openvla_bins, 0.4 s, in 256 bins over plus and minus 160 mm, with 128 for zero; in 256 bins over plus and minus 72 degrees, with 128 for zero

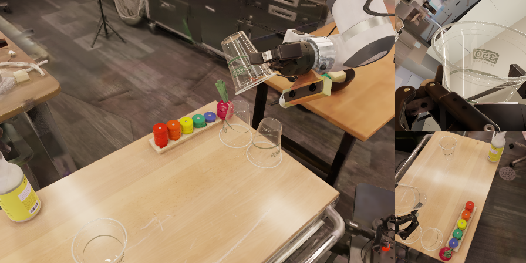R 89 -134 644, -91 19 -38, 36 -11 -93, 78. Camera 620, 0 -72 -69

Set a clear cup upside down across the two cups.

151 136 151 171 104 152 231
